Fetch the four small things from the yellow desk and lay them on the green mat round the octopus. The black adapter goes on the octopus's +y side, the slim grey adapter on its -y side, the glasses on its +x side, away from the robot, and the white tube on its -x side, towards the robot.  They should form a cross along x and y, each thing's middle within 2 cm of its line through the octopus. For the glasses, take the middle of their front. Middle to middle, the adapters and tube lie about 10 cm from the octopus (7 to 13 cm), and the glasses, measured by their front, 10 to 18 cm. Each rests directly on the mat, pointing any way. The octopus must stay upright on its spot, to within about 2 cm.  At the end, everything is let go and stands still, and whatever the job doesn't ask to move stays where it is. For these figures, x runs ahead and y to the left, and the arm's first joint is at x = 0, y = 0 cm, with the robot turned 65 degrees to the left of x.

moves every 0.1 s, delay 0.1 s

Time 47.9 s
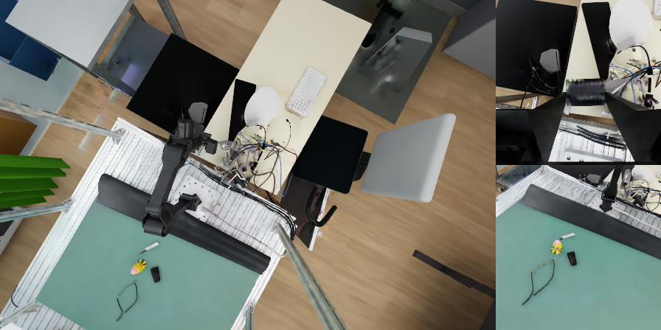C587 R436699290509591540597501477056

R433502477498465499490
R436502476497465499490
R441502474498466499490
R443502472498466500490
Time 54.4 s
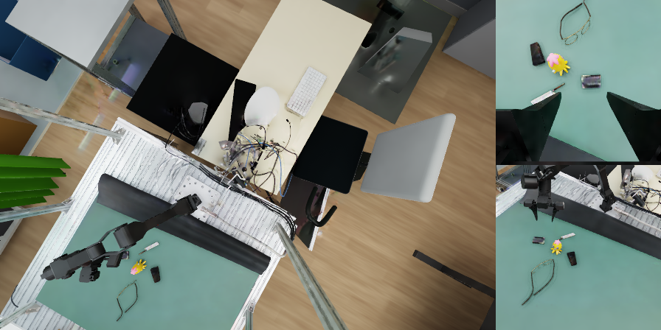C587 R332710145501589454400503504072

hold
hold
hold
hold
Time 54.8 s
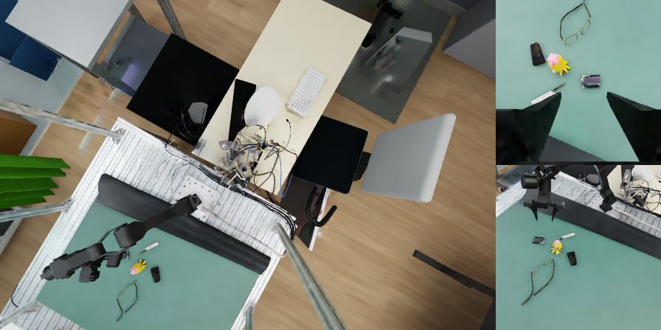C587 R332710145501589454400502504072

hold
hold
hold
hold
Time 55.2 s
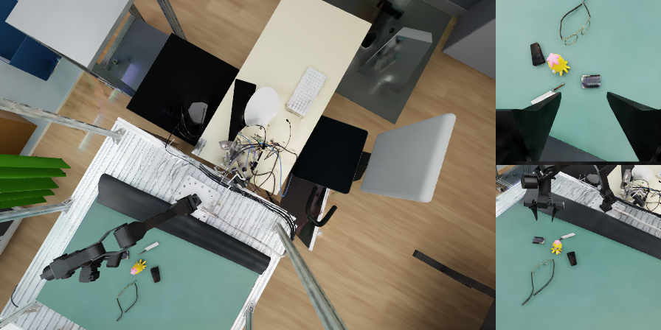C587 R332710145501589454400502504072

hold
hold
hold
hold
